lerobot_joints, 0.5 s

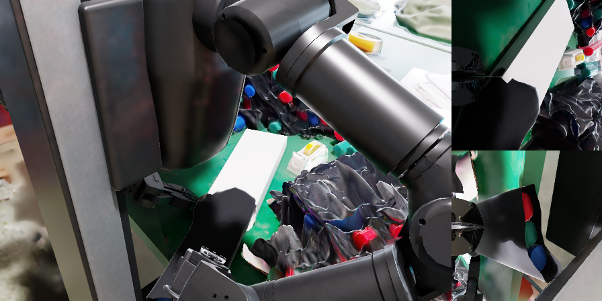R joints -12 -66 133 -117 156 41 56, -37 -127 57, 50 53 -68, -42 84 35, 0. L joints 34 47 -61 -116 11 -10 46, 102 56 20, 75 -35 -55, -41 -91 3, 2. Camera -402 -561 716, 57 59 -57, 72 -70 0
{"right_j1.pos": -12.4, "right_j2.pos": -66.2, "right_j3.pos": 132.6, "right_j4.pos": -116.8, "right_j5.pos": 155.6, "right_j6.pos": 40.8, "right_j7.pos": 56.1, "right_grip.pos": 0, "left_j1.pos": 34.2, "left_j2.pos": 47.4, "left_j3.pos": -61.2, "left_j4.pos": -115.8, "left_j5.pos": 11.1, "left_j6.pos": -9.5, "left_j7.pos": 46.0, "left_grip.pos": 2}

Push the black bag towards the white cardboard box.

{"right_j1.pos": -8.6, "right_j2.pos": -65.7, "right_j3.pos": 130.5, "right_j4.pos": -113.5, "right_j5.pos": 157.0, "right_j6.pos": 42.9, "right_j7.pos": 56.3, "right_grip.pos": 0, "left_j1.pos": 34.2, "left_j2.pos": 47.4, "left_j3.pos": -61.2, "left_j4.pos": -115.8, "left_j5.pos": 11.1, "left_j6.pos": -9.5, "left_j7.pos": 46.0, "left_grip.pos": 0}
